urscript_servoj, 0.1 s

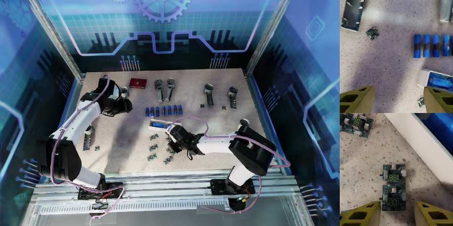R joints 52 91 36 0 7 9, 231 -42 14, 43 36 -82, 66 -75 1, 36. L joints -11 87 70 -44 10 -21, 359 205 156, 42 -26 -87, 4 -95 30, 52. Camera -147 -8 901, 54 -2 -84, -3 -100 0
servoj([0.9041, 1.5944, 0.6268, -0.0013, 0.1213, 0.1493]) # right
rq_move(160) # right
servoj([-0.1921, 1.5198, 1.2186, -0.7690, 0.1800, -0.3607]) # left
rq_move(115) # left

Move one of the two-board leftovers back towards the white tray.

servoj([0.8861, 1.4269, 0.7167, -0.3396, 0.1194, 0.1500]) # right
